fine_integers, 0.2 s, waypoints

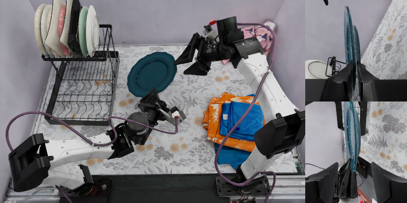R 347 -69 323, 34 75 -57, -2 -60 -80, 58. L 272 25 271, 89 -45 0, -22 -44 -87, 5. Camera -185 18 964, 52 2 -86, 0 -100 -2
34664,-6925,32323,-21878,2169,-3758,5759,27208,2472,27050,-14236,13643,-18823,526

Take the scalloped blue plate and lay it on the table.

35861,-5752,30930,-21759,2247,-3806,4986,27208,2472,27050,-14236,13643,-18823,0
